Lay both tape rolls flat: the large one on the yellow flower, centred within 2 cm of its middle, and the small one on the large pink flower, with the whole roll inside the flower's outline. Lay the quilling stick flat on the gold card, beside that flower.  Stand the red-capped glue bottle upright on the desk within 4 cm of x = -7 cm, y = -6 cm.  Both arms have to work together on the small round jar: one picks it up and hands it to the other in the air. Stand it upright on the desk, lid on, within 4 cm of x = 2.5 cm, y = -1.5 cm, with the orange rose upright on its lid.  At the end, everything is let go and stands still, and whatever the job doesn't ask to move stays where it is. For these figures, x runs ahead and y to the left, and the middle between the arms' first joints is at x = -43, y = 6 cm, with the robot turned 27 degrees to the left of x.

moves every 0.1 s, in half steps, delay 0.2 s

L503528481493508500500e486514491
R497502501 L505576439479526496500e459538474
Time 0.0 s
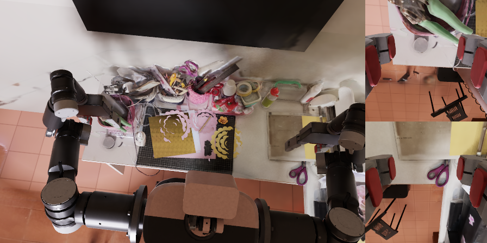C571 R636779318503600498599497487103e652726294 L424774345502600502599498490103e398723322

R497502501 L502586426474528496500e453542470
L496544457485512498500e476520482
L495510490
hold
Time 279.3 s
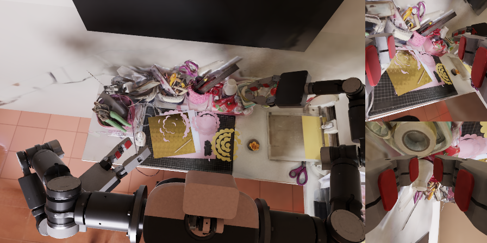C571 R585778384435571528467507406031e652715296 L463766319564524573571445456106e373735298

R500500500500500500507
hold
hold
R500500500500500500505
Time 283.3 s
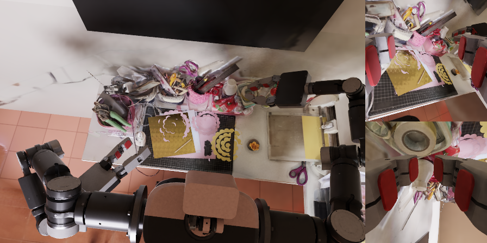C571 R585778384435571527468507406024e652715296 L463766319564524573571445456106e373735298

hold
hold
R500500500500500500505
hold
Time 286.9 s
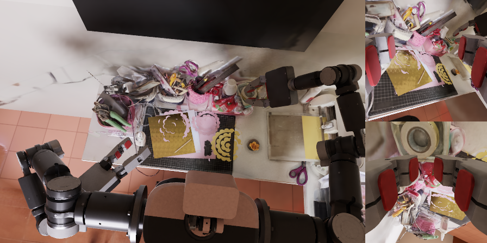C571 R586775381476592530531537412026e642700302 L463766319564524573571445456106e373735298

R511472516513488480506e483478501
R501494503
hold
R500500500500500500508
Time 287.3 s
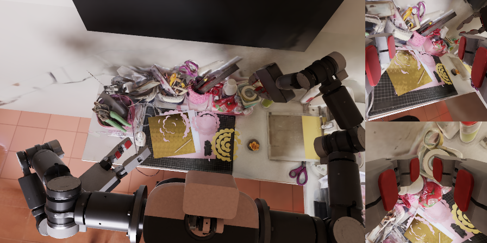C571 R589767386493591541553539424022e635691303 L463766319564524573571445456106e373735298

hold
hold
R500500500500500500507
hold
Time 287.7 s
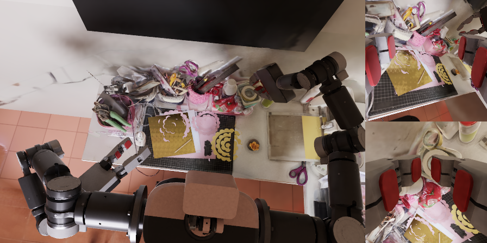C571 R589767386493591541553539424032e635691303 L463766319564524573571445456106e373735298

hold
R500500500500500500507
hold
hold
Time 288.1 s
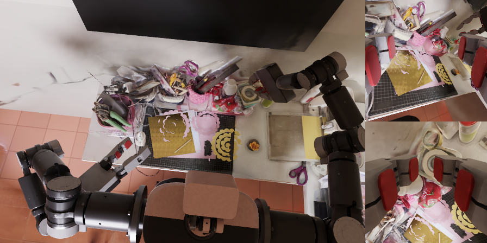C571 R589767386493591541553539424027e635691303 L463766319564524573571445456106e373735298

R500500500500500500507
hold
hold
R500500500500500500507
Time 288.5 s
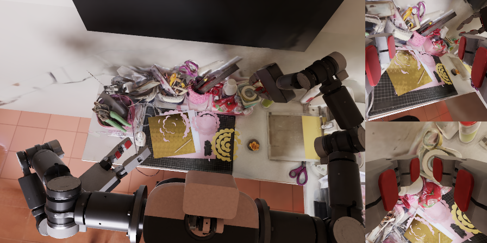C571 R589767386493591541553539424023e635691303 L463766319564524573571445456106e373735298

hold
hold
R500500500500500500507
hold
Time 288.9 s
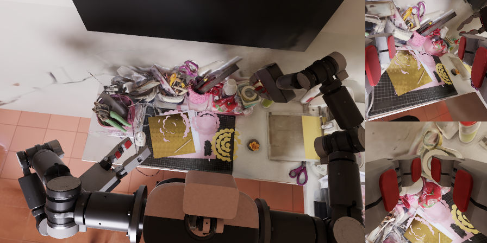C571 R589767386493591541553539424032e635691303 L463766319564524573571445456106e373735298

hold
R500500500500500500507
hold
hold
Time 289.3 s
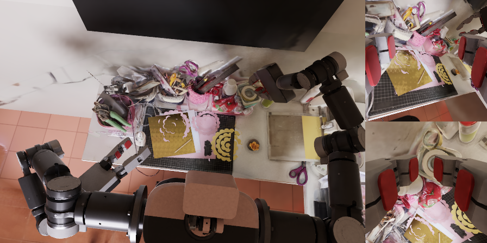C571 R589767386493591541553539424029e635691303 L463766319564524573571445456106e373735298

R500500500500500500507
hold
hold
R500500500500500500507
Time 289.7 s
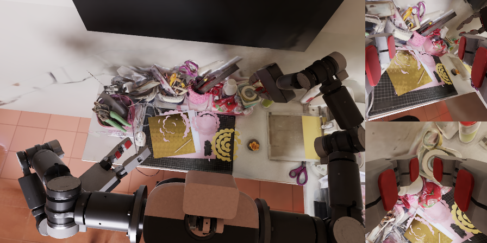C571 R589767386493591541553539424022e635691303 L463766319564524573571445456106e373735298

hold
hold
R500500500500500500507
hold
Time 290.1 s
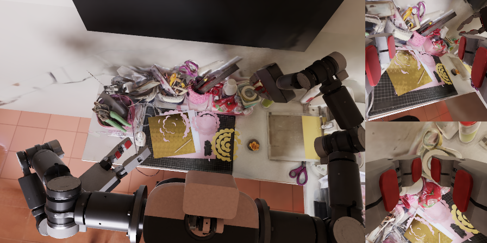C571 R589767386493591541553539424032e635691303 L463766319564524573571445456106e373735298

hold
R500500500500500500507
hold
hold
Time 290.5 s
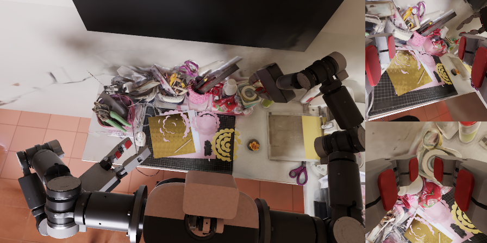C571 R589767386493591541553539424029e635691303 L463766319564524573571445456106e373735298

R500500500500500500507
hold
hold
R500500500500500500507
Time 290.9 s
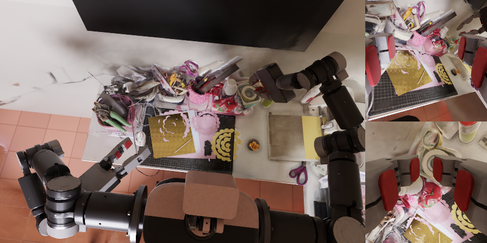C571 R589767386493591541553539424024e635691303 L463766319564524573571445456106e373735298

hold
hold
R503508502500498493505e492500502
R517526511502494482500e474504507
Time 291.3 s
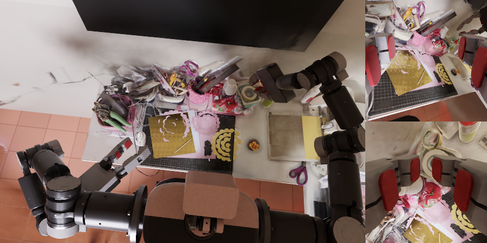C571 R589767386493591541553539424032e634692303 L463766319564524573571445456106e373735298

R530542519504488467500e458510511
R540548527504482456505e439514514
R539538532506478449500e428516513
R535524534507478448500e425516510
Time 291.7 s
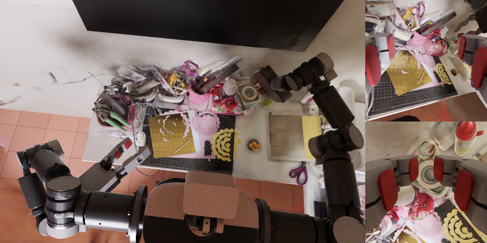C571 R595774391509589544567527430024e627693305 L463766319564524573571445456106e373735298

R526508533508478450500e430514506
R515496528506482461500e445510501
R507492519505488477500e465506499
R498496506503496492500e488502500
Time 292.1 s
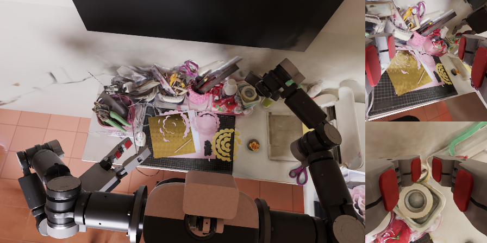C571 R603776398533579551582503442028e615696306 L463766319564524573571445456106e373735298

hold
hold
hold
hold
